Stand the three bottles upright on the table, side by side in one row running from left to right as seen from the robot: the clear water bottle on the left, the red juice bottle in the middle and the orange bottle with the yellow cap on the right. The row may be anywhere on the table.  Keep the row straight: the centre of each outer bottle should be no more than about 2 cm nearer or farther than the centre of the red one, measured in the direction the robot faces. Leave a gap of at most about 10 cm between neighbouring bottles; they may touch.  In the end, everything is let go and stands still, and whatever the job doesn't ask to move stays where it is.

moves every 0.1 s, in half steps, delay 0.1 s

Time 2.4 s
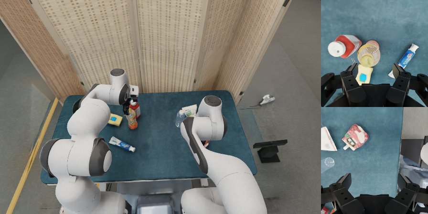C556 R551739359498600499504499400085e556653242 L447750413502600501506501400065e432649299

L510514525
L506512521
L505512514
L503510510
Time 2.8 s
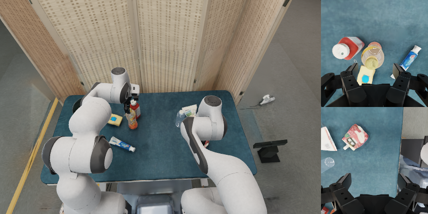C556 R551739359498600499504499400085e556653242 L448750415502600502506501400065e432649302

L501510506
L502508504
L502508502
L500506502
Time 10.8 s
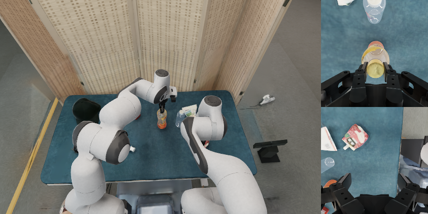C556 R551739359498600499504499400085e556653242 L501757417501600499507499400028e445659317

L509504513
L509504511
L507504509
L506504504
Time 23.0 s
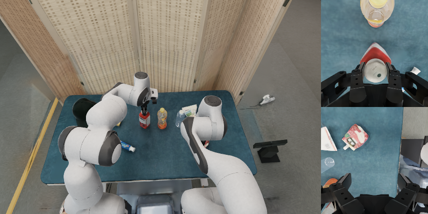C556 R551739359498600499504499400085e556653242 L472761416499600498508498400038e438654311

L512518501
L512518503
L514518503
L514514505
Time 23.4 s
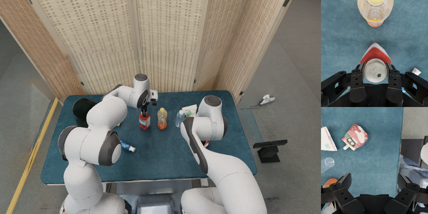C556 R551739359498600499504499400085e556653242 L472764415499600499508499400038e438654311

L513510507
L513506509
L513504509
L511504509
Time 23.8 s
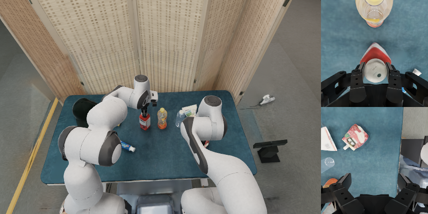C556 R551739359498600499504499400085e556653242 L473765414499600499508499400038e438654311

L507506507
L503506506
L499506506
L498504506
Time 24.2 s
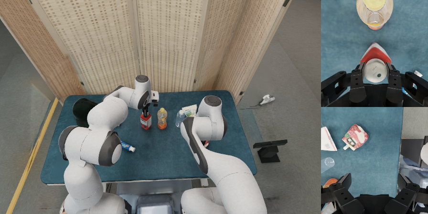C556 R551739359498600499504499400085e556653242 L474765415500600500508500400038e438654311

L498502506
L498500504
L500498504
L502496504
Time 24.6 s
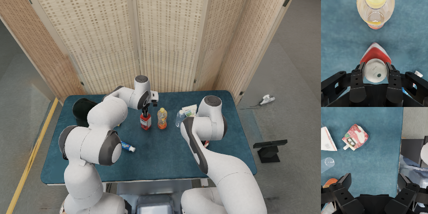C556 R551739359498600499504499400085e556653242 L474766415500600500508500400038e438655312

L502496504
L502496504
L502498502
hold
hold
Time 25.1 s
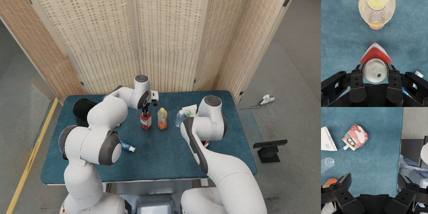C556 R551739359498600499504499400085e556653242 L474765416500600500508500400038e438655312

hold
L498508498
L498512498
L498512498
L500514500
L500514500
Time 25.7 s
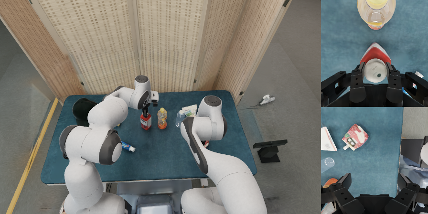C556 R551739359498600499504499400085e556653242 L474767415500600499508499400038e438655313

L500510502502502500534
L500506502502502500534
L500502502502502500534
L498502502502502500527
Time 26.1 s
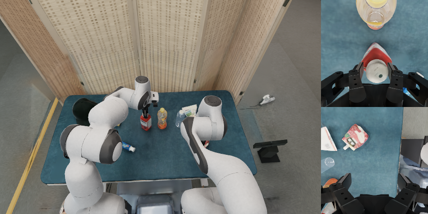C556 R551739359498600499504499400085e556653242 L474767416500600499508499400058e438655313

L498506498502502500514
L497508494
L497510494
L497510494
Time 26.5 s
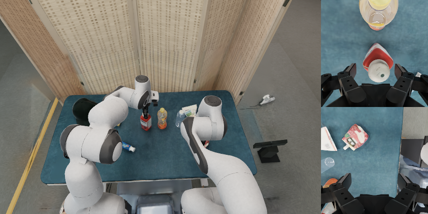C556 R551739359498600499504499400085e556653242 L475767416500600500508500400072e438655313

L497508494
L497506494
L498504496
hold
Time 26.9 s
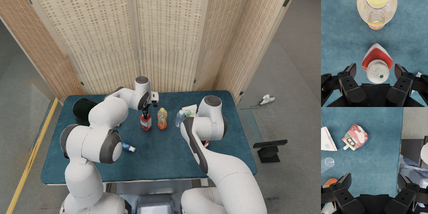C556 R551739359498600499504499400085e556653242 L474768416500600500507500400072e438655313

hold
L498496500
L498496500
L498496500
L498496500
L498496500
L498496500
L498496500
L498496500
L498496500
L498496500
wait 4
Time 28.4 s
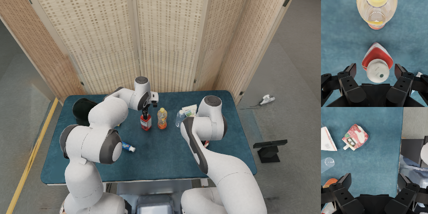C556 R551739359498600499504499400085e556653242 L474768416500600500507500400072e438655313

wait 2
R512500501 L500482498
R526500502 L500462498
R546500504 L514436497
R566500506 L530418499
R570500506 L538418501
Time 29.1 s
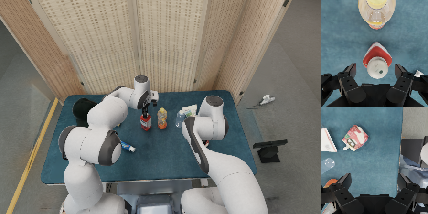C556 R553739359497600499503499400085e556653242 L474764416500600501507501400072e438654311

R568500506 L566440504498498498493
R564500507 L588466505496498498493
R557500509 L600486506496496498494
R543498510 L610500509494494498500
